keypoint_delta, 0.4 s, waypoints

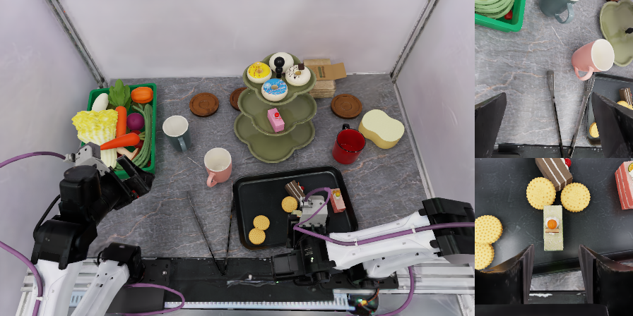R 140 852 277, 2 53 84, 100 -3 0, 49. L -288 709 347, 9 55 83, 87 -45 20, 92. Camera 940, -4 86 50, 100 5 0

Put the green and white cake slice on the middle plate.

R498541516498500499489505501 L500500500500500500500500500
